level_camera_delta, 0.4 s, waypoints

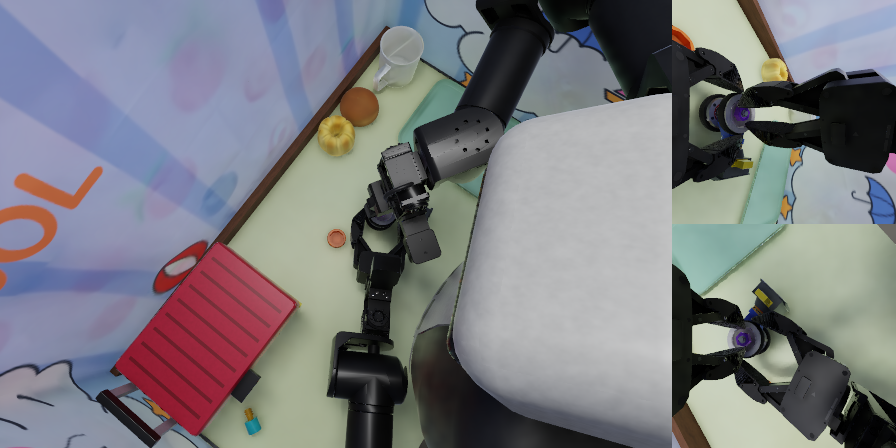R 101 789 197, 0 100 5, -95 2 -32, 29. L 100 807 197, 13 33 93, 99 0 -14, 67. Camera 871, 0 98 21, 100 0 0

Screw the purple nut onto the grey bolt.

R499503499500522501502 L501498502500500500513
